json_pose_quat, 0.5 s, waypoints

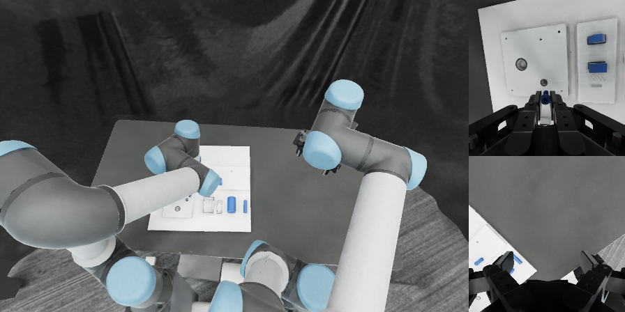R 332 -250 311, 1 1 -100, -66 -75 -1, 85. L 343 155 66, -28 7 -96, 96 -4 -28, 11. Camera -114 -31 1032, 54 2 -84, 4 -100 0
{"right": {"position": [0.332, -0.250, 0.311], "rotation": [0.006, -0.936, 0.353, -0.004], "gripper": 0.085}, "left": {"position": [0.343, 0.155, 0.066], "rotation": [0.123, -0.716, -0.683, 0.076], "gripper": 0.011}}

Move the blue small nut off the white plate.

{"left": {"position": [0.333, 0.167, 0.056], "rotation": [0.135, -0.692, -0.705, 0.081], "gripper": 0.000}}
